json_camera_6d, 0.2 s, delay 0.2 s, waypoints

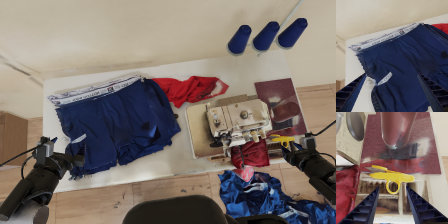R 521 143 940, -12 -41 90, 98 -18 5, 55. L -356 107 787, 12 -62 78, 99 16 -2, 103. Camera 978, 0 -26 -96
{"right": {"position": [0.521, 0.143, 0.940], "rotation": [-0.144, -0.892, -0.429, 0.982, -0.181, 0.047], "gripper": 0.055}, "left": {"position": [-0.356, 0.107, 0.787], "rotation": [0.113, -0.770, -0.629, 0.987, 0.161, -0.020], "gripper": 0.103}}

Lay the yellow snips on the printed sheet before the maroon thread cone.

{"right": {"position": [0.520, 0.142, 0.948], "rotation": [-0.143, -0.892, -0.429, 0.983, -0.180, 0.047], "gripper": 0.056}, "left": {"position": [-0.356, 0.107, 0.787], "rotation": [0.113, -0.770, -0.629, 0.987, 0.161, -0.020], "gripper": 0.103}}
